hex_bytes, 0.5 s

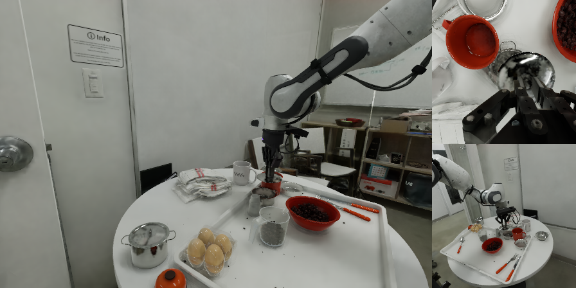R 206 289 728, 0 100 0, 18 0 -98, 15. Camera 424, 1 24 97, 100 -3 0

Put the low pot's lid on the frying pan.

A4B6EF831800800800FEB
